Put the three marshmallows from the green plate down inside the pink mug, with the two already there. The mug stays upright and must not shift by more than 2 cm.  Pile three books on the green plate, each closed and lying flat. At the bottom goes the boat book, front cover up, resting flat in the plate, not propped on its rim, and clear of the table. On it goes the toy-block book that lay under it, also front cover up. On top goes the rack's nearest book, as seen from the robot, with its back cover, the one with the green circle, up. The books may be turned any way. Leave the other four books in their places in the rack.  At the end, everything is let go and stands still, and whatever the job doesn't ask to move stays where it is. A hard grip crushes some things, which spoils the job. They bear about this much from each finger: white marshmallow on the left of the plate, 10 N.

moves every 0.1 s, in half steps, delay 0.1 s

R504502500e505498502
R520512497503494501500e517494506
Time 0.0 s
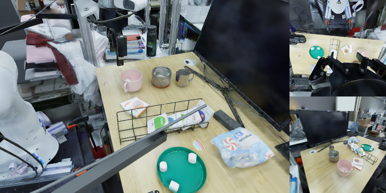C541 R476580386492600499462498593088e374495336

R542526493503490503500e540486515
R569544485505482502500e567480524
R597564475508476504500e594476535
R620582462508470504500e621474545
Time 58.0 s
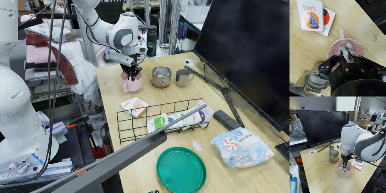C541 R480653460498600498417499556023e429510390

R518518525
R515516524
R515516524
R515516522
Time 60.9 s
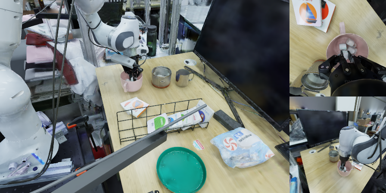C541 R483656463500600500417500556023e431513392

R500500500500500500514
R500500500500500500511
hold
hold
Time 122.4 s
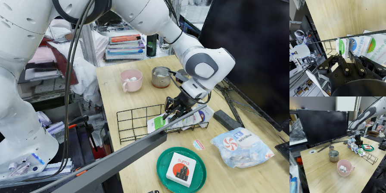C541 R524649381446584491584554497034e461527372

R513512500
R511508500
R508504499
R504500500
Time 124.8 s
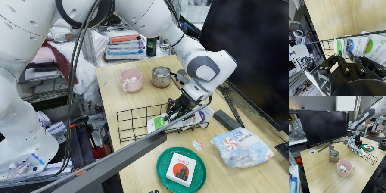C541 R525651381446584492584554498034e463529372

R484508497
R487506500
R490506502
R492504501
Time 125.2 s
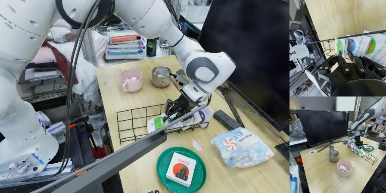C541 R524651381445583491584555498034e463529372

R492504501
R492504501
R494504500
R496502501
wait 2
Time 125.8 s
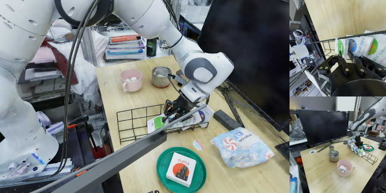C541 R523652381446584491584554498034e462528372

hold
hold
R497502499
R493506498
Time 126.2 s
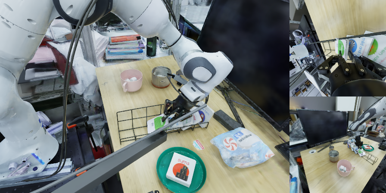C541 R523652381446584492584554498034e461527372

R490508497
R487508499
R487506499
R487506499
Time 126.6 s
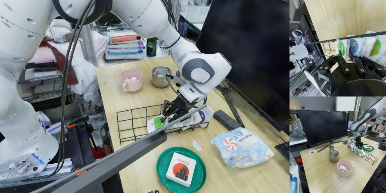C541 R522653381446584491584554498034e461527372

R491502499
R496500500
hold
hold
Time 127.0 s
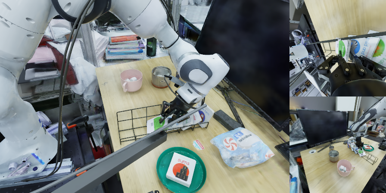C541 R520654380447584491584554498034e461526372

hold
hold
R500500500500500500466
R500500500500500500466
R500500500500500500469
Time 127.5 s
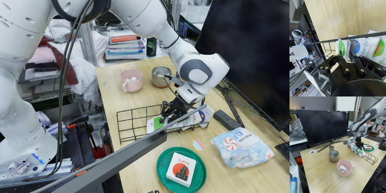C541 R520654380447584491584553498027e461526372

R500500500500500500477
R500502500500500500477
R500502500500500500478
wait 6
R497492497
R492480495
R485468493
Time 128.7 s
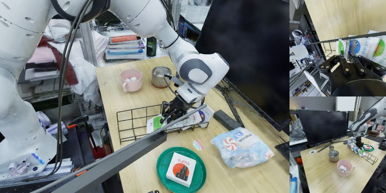C541 R520653380447584492585553498022e460525372

R479458491
R481448490
R484440491500498500480
R502428493500498500481
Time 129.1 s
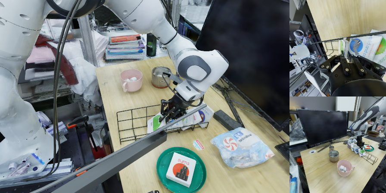C541 R518649380447584492585553498018e458522371

R517416494499498503483
R530406495499498503484
R544400497497496503484
R551404494497494503490
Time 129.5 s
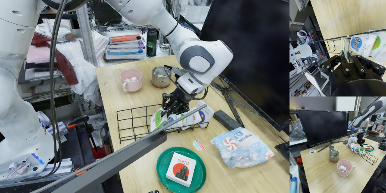C541 R520640380448585494585552498016e455519370

R552410489495490504490
R539434473488470507490
R528454455481450507490
R518476444474432510490
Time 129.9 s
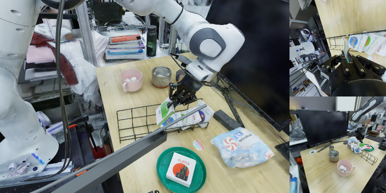C541 R526628380448585490585552503016e455518370

R511490443470420511490
R509496443468414512490
R506496442468412512490
R507496438467410510490
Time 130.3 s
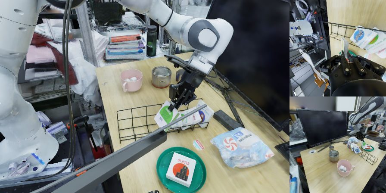C541 R526627373454580461577557528016e453519374

R508494435469410509490
R504488437471410509490
R500482438473410508490
R499478439475408507490
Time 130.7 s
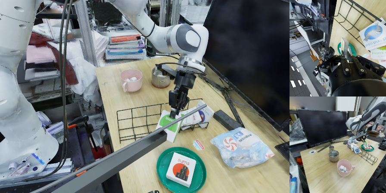C541 R527630365474570433556567548016e449517378

R497476441477408506490
R496474442477408506490
R494474445477408508490
R495474446477408508490
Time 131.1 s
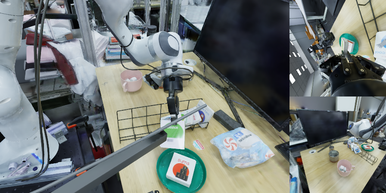C541 R528630357505559420528576558016e442510377

R496474450477408508490
R498474454477408508490
R499474456477410508490
R500474460479410506490
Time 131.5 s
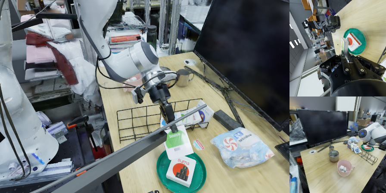C541 R527630349538551423497584554016e434503371

R501476463480412503490
R501500468482418503490
R504524471484424502490
R508542476487434500490
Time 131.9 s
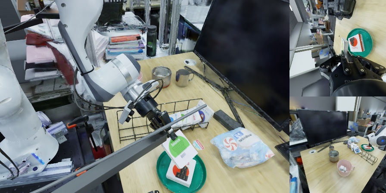C541 R526632342566545440471589536016e430499364

R515554482489444500490
R522550490493456498490
R528544496495466498490
R533524503496478495490
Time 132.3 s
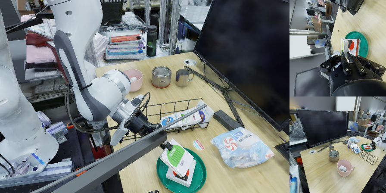C541 R523640338578545457460589521016e433500363

R536508504499486492490
R539494507500490489490
R541486508500492489490
R541484508500494489490
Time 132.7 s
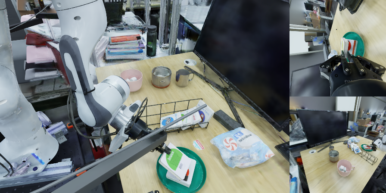C541 R522644338579546460457589518016e436502364

R541484508500494489490
R536488506501494491490
R525496504502496495490
R513502501
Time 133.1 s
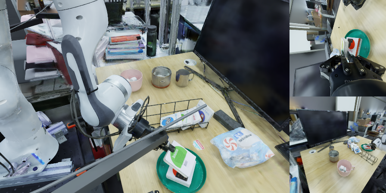C541 R526642339582543463461590517016e436503364

R504504500
hold
hold
hold
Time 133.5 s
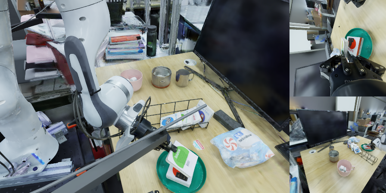C541 R527642339583543463461590518016e438503365

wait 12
R497514499
R497530499
R497540499
R498548501
R503540501
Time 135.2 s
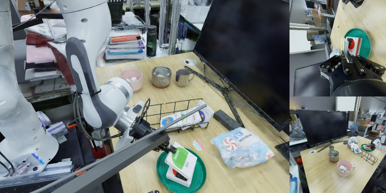C541 R526644338582543463461590518016e439504365

R505530502
R510520503
R510514503
R510510503
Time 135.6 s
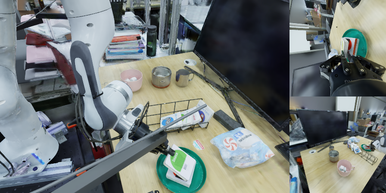C541 R526647338582543463461590518016e441506368

R508510504
R505510502
R504508500
R502506499
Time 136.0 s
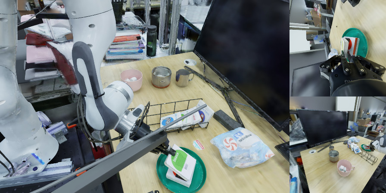C541 R527648339583543463461590518016e442507368

hold
hold
hold
hold
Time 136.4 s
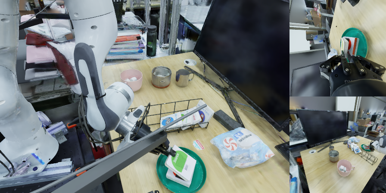C541 R527649339583543463461590517016e443508369

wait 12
R498498501500500500518
R498498501500500500518
R498498501500500500518
R498498501500500500510
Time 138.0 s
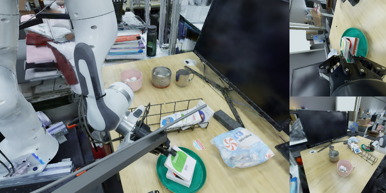C541 R527649339583543463461590518029e443508369

hold
hold
hold
hold
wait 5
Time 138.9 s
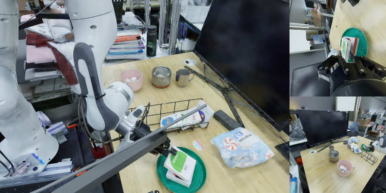C541 R527649339583543463461590518034e443508368

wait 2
R500504500499500503500
R500510500
R500516500502500506500
R498522501503500508500
R498522501503500508500
R500526500503500509500
R500530500504500511500
R502528499503502509500
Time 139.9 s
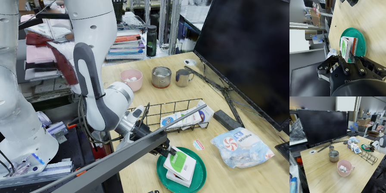C541 R526650339582545464459590518034e443508368

R506524498503502508500
R508520499502502506500
R509520501
R509520501
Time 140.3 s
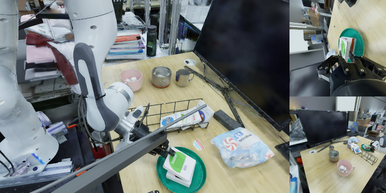C541 R525651339581546464458589519034e443508368

R508518499
R510518498
R508516497
R506512498
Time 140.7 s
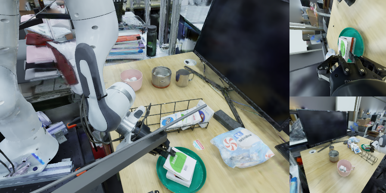C541 R526652339580548464457588520034e444508368

R502508499
hold
hold
R497496499
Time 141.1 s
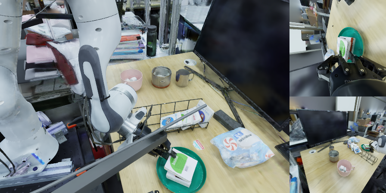C541 R527654339580548464456588519034e445510369

R497496499
R497496499
R497496499
R497496499
R497496499
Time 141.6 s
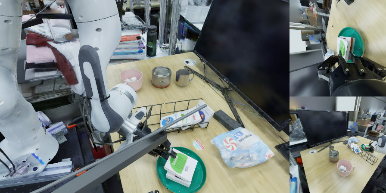C541 R527654339580548464456588520034e445510369

R497496499
R497496499
R497496499
R497496499
R497496499
R497496499
R497496499
R498496501
R498502501501500504500
R498508501502498506500
R498514501503498509500
R500516500504498511500
R503516501504498511500
R505516502503498509500
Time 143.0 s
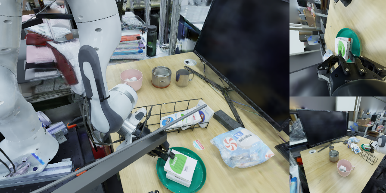C541 R525655339578551464453586522034e445510369

R502512506503496508500
R496510508500496506500
R490502512500496504500
R484494514500496504500
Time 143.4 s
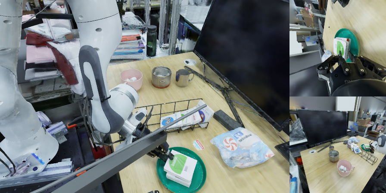C541 R524656339576554464452584523034e445509368

R475478518
R470464522
R470450522
R472442521
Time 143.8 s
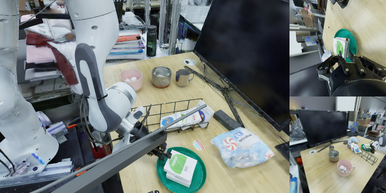C541 R522654340576555465451584524034e443507367

R478454515
R485468510
R491484503
R495494504496496501500
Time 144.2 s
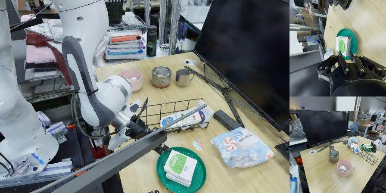C541 R519648342576555465451584525034e437502363

R497498503496496501500
R497500503496496501500
R499500503496496501500
hold
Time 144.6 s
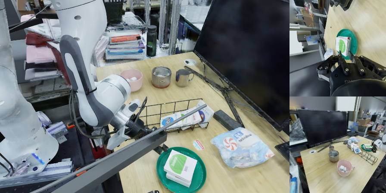C541 R518648342576555465451584524034e436502363

hold
hold
R495476504500500500540
R489454506500500500540
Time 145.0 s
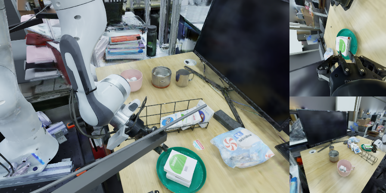C541 R518648342576555466450584522035e435501363

R482426509500500500540
R476406511502500499540
R474410510502502499532
R475420507504502499523
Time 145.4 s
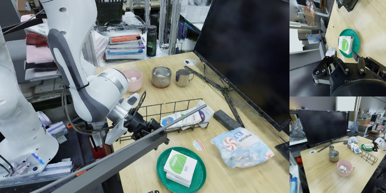C541 R517640344576555465450584521070e428498358

R480448503502502499513
R485470499
R490488497
R496496495
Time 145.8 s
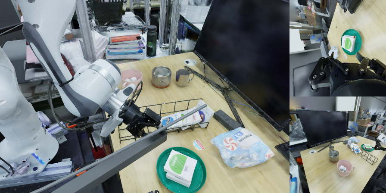C541 R515632345577554466450584521088e418493351

R500498494
R502498495
R502498495
R503498497
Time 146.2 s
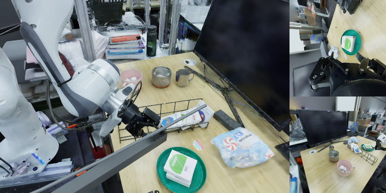C541 R514632345576555466450584522088e417493350

R503498497
R503498497
R503498497
R504498499
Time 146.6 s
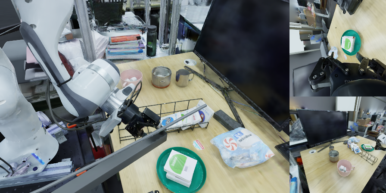C541 R514632344576555465450584522088e417493350

hold
hold
hold
hold
hold
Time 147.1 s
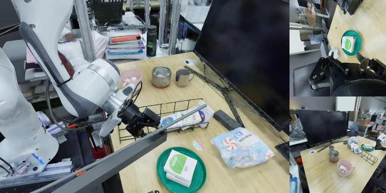C541 R514632344576555465450584522088e417493350

hold
hold
hold
hold
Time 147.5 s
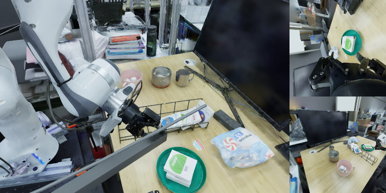C541 R515632344576554465450584522088e417493350

hold
hold
hold
hold
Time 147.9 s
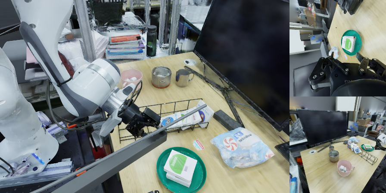C541 R515632344576554465450584522088e417493350

hold
hold
hold
hold
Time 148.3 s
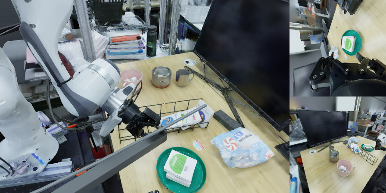C541 R515632344576554465450584522088e417493350

done
